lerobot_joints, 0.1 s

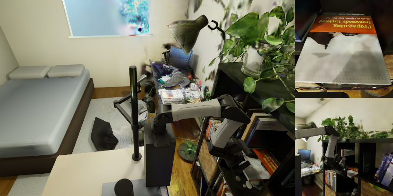R joints -11 167 63 67 -8 -6, 442 -61 2, 81 0 -59, 0 -100 0, 66. Camera -106 -556 838, 7 83 -56, 100 -9 0
{"j1.pos": -10.6, "j2.pos": 167.0, "j3.pos": 63.2, "j4.pos": 67.3, "j5.pos": -8.4, "j6.pos": -6.1, "grip.pos": 89}

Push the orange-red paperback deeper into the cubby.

{"j1.pos": -9.3, "j2.pos": 168.1, "j3.pos": 69.4, "j4.pos": 65.7, "j5.pos": -7.8, "j6.pos": -4.7, "grip.pos": 89}
